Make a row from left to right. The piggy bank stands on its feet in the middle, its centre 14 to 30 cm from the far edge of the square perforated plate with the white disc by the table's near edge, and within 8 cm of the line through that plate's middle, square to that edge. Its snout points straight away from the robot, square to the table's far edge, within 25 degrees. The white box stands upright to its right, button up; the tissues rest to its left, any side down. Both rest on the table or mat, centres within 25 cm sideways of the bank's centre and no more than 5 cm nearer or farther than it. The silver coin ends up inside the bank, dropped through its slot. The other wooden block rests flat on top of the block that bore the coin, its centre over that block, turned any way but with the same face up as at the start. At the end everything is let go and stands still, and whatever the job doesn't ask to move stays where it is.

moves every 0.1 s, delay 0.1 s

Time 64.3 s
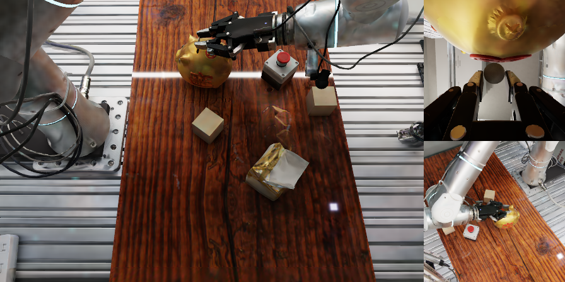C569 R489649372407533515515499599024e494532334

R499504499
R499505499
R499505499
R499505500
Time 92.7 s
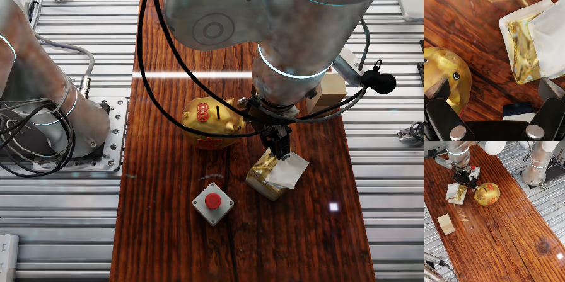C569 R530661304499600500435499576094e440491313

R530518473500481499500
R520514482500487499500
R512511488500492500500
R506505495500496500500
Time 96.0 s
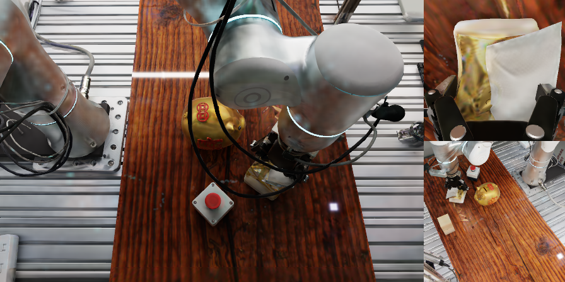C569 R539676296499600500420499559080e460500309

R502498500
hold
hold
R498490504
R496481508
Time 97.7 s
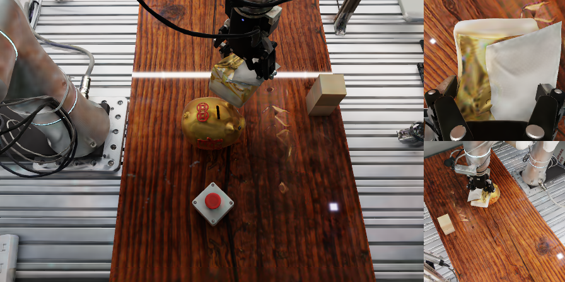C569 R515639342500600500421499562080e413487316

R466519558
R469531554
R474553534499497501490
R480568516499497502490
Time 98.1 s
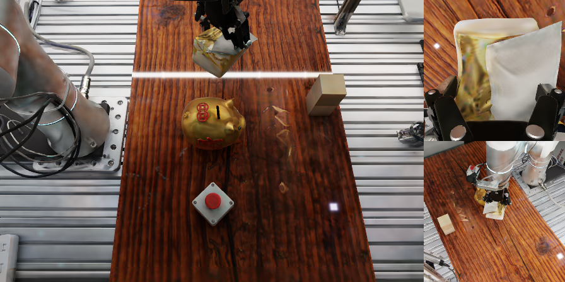C569 R505648367503600501420502560080e419487318

R481574500498499504490
R483572492498500504490
R487556491499500504490
R487544489498500504490
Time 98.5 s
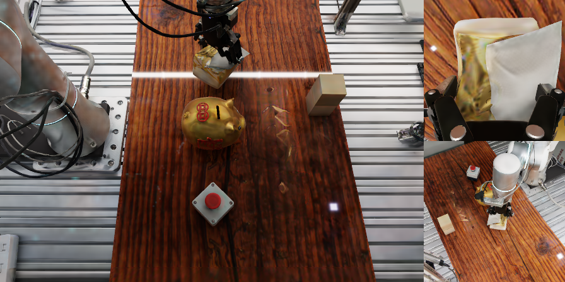C569 R503670369502600501420501560080e438490323

R493528493
R495519495
R497510495
R498504497
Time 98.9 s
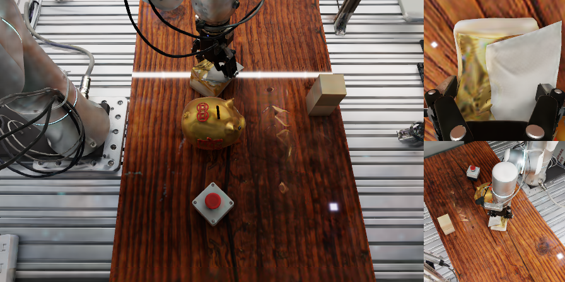C569 R501680367500600500420500560080e449494328

hold
hold
R499501500500500500514
R499500500500500500514
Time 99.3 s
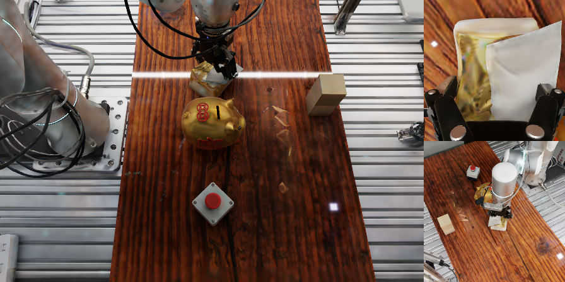C569 R501680367500600500420500560080e450494328

R499500500500500500514
R500499500500500500512
hold
hold
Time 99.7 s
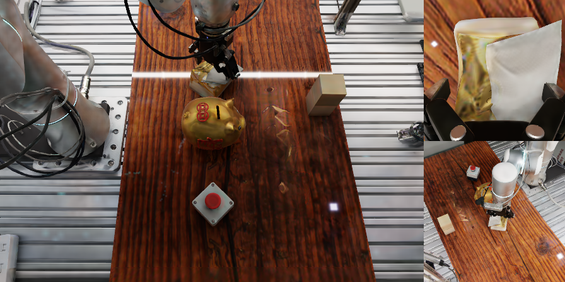C569 R501680367500600500420500560094e449494327

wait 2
R500492500
R500485500
R503470503
R504460505
R507456509
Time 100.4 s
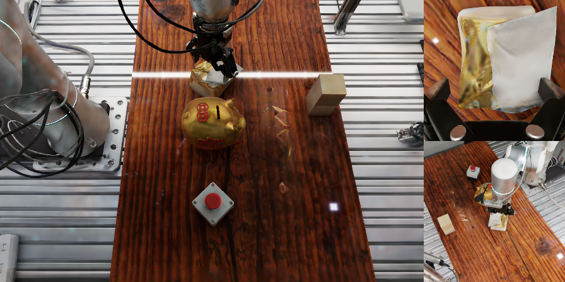C569 R499671364498600499420499560094e440491323

R508458510502499497500
R507468507
R506477505
R503489503
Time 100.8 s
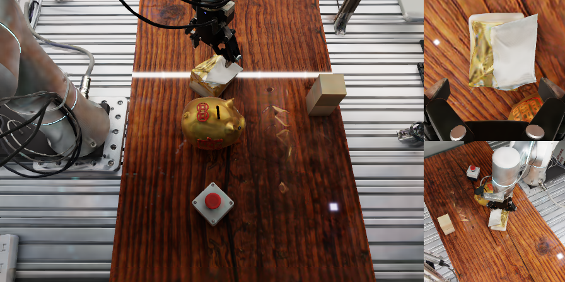C569 R500660366499600500420499560094e428488319

R503495502
hold
hold
hold
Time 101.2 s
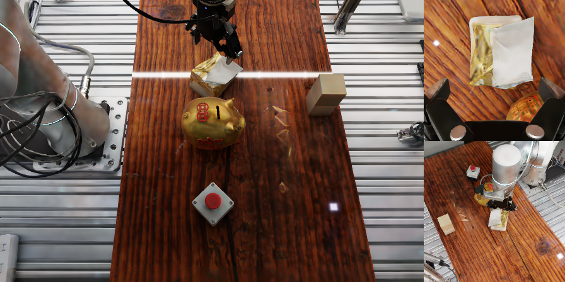C569 R500658367500600500420500559094e426488319

hold
hold
hold
hold
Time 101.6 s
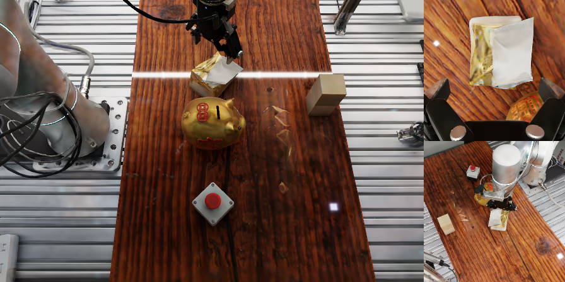C569 R501658367500600500420500559094e426488319

hold
hold
hold
hold
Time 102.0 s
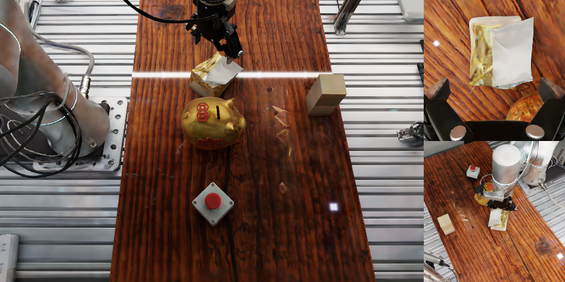C569 R501658367500600500420500559094e426488319

hold
hold
hold
hold
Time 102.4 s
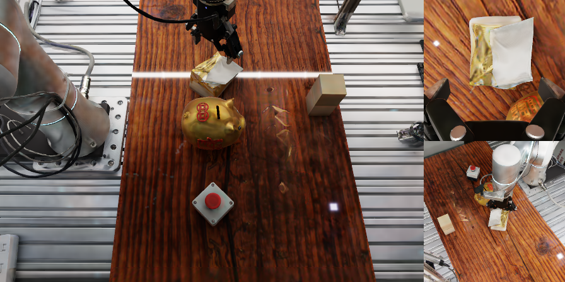C569 R501658367500600500420500559094e426488319

done
